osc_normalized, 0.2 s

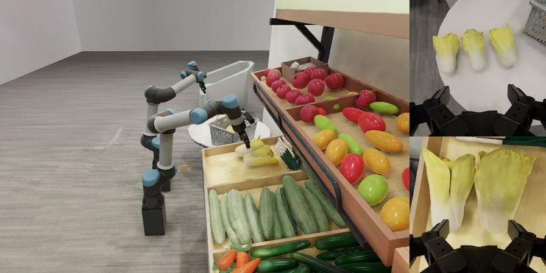R 580 -409 396, 36 15 -92, 21 -97 -7, 85. L 400 775 348, 43 8 -90, -6 -99 -12, 85. Camera 304 -1731 1091, 3 90 -44, 100 -4 0

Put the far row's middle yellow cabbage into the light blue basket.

[-0.022, -0.138, -0.016, 0.008, -0.019, -0.006, -1.00, 0.000, 0.000, 0.000, 0.000, 0.000, 0.000, -1.00]
